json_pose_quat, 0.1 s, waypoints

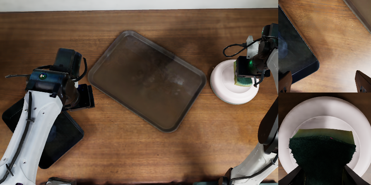R 402 -357 97, 20 -2 -98, -8 -100 0, 42. L 266 212 187, 15 3 -99, 19 -98 0, 75. Camera 17 33 921, 36 -2 -93, -2 -100 1
{"right": {"position": [0.402, -0.357, 0.097], "rotation": [0.006, 0.994, -0.041, 0.100], "gripper": 0.042}, "left": {"position": [0.266, 0.212, 0.187], "rotation": [0.008, -0.993, -0.093, -0.077], "gripper": 0.075}}

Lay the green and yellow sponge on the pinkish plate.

{"right": {"position": [0.399, -0.357, 0.079], "rotation": [0.005, 0.995, -0.043, 0.094], "gripper": 0.036}, "left": {"position": [0.266, 0.211, 0.187], "rotation": [0.010, -0.992, -0.094, -0.080]}}
